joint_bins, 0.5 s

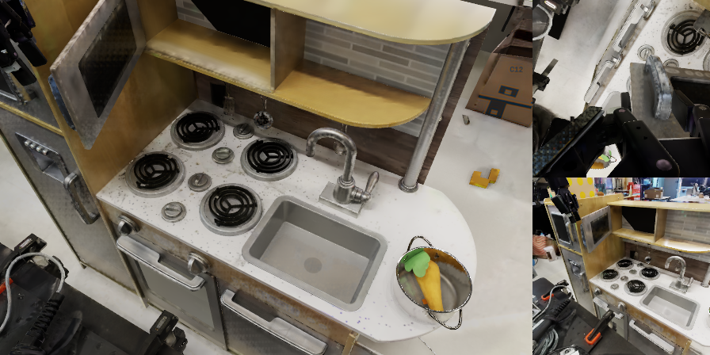R joints 111 44 -91 -126 32 122 60, 492 191 462, 11 -25 -96, 84 53 -4, 43. Camera 220 -361 832, 56 34 -76, 52 -85 0

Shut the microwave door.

127 129 129 128 129 128 127 127
